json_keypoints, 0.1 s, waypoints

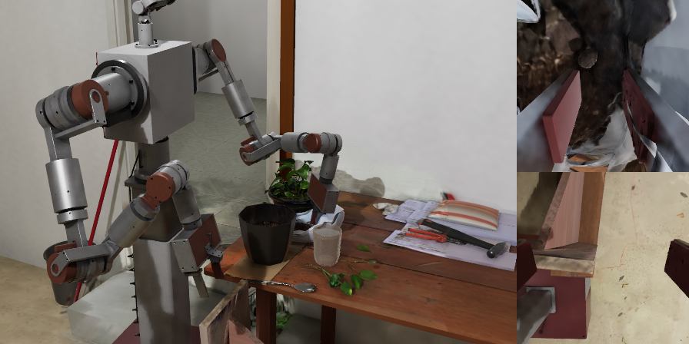R 382 -414 162, 26 3 -96, 0 -100 -3, 84. L 481 242 57, -17 -5 -98, 58 -81 -7, 25. Camera 944 -1614 940, -32 88 -34, 94 34 0
{"right": {"points": [350.5, -417.5, 277.6, 381.9, -361.9, 163.5, 382.2, -465.8, 160.3]}, "left": {"points": [501.7, 247.1, 175.5, 493.9, 223.3, 56.0, 467.6, 259.9, 59.0]}}

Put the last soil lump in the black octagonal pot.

{"right": {"points": [350.6, -417.2, 277.5, 381.8, -361.6, 163.3, 382.1, -465.5, 160.1]}, "left": {"points": [504.1, 259.8, 159.4, 496.7, 237.8, 39.5, 468.0, 272.1, 43.4]}}
